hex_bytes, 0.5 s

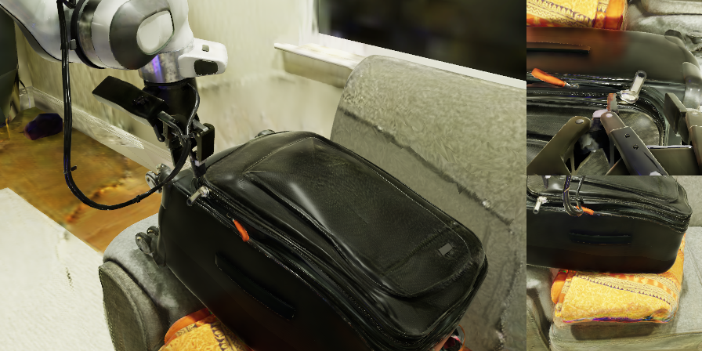R -123 442 847, 11 99 12, -72 -1 69, 48. Camera 907, 0 48 88, 100 0 0

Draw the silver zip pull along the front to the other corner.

7D07D79958167FC816731
